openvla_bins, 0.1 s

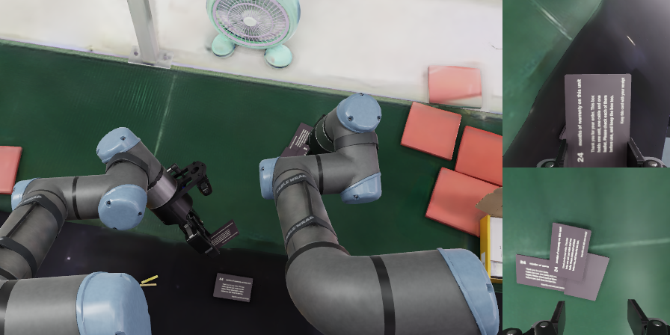R 127 -26 1423, -23 24 94, -30 90 -30, 60. L -85 161 1298, 51 66 56, 29 48 -83, 52. Camera 1393, 0 -40 -91

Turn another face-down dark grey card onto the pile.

130 126 131 125 133 130 174 125 137 133 146 123 150 119
